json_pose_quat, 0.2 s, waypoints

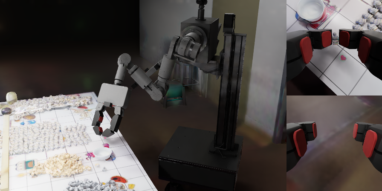R 701 -421 -41, 74 -3 -68, 0 -100 5, 106. L 426 728 46, 8 55 -83, 98 -20 -4, 3. Base. Head 52 37. Camera -349 2121 855, 34 -88 -34, -93 -36 0
{"right": {"position": [0.701, -0.421, -0.041], "rotation": [0.020, 0.915, 0.010, 0.402], "gripper": 0.106}, "left": {"position": [0.426, 0.728, 0.046], "rotation": [0.197, -0.746, -0.599, -0.212], "gripper": 0.003}, "base": [0.000, 0.000, 0.000], "head": [0.899, 0.648]}

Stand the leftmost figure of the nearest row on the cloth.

{"right": {"rotation": [0.021, 0.915, 0.011, 0.402]}, "left": {"position": [0.424, 0.724, 0.050], "rotation": [0.255, -0.737, -0.549, -0.300], "gripper": 0.000}, "base": [0.000, 0.000, -0.001], "head": [0.898, 0.648]}
